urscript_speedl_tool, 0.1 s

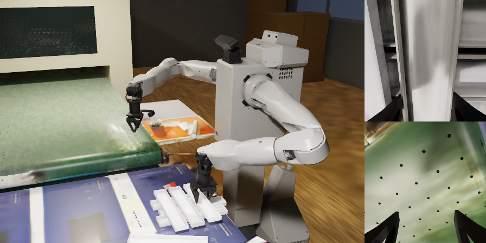R -249 743 1930, 0 100 0, -18 0 -98, 62. L 87 889 1456, -3 100 8, 94 0 34, 54. Base. Camera 936, 0 34 94, 100 0 0

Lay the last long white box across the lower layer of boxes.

speedl(in_tool([0.000, 0.000, 0.000, 0.00, 0.00, 0.00]), a=5) # right
rq_move(82) # right
speedl(in_tool([0.001, 0.004, 0.005, -0.03, 0.01, 0.00]), a=5) # left
rq_move(111) # left
set_base([0.000, 0.000, 0.00])
